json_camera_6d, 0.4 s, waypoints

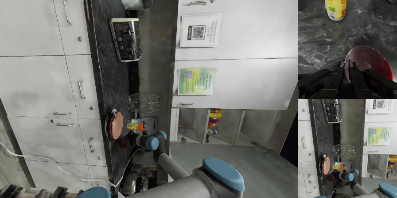R -175 314 781, -71 13 70, 8 99 -11, 7. Camera 326, 100 2 -9
{"arm": {"position": [-0.175, 0.314, 0.781], "rotation": [0.703, 0.022, 0.711, 0.076, 0.991, -0.107], "gripper": 0.007}}

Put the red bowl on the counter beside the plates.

{"arm": {"position": [-0.193, 0.338, 0.773], "rotation": [0.702, 0.026, 0.712, 0.073, 0.991, -0.108], "gripper": 0.000}}
